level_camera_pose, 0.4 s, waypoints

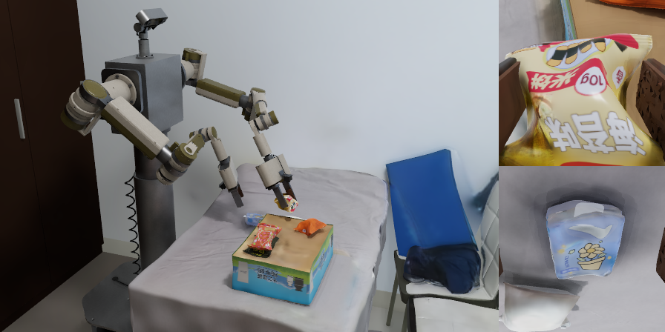R -39 829 1876, 35 94 0, 0 0 100, 82. L 142 754 1687, 42 86 -29, -54 -2 -84, 56. Camera 937, 0 34 94, 100 0 0
R490707719535594500500500600082 L535688672542586471446498416056

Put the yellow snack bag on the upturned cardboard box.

R491707718535594500499500600083 L526693655535585459424500436053
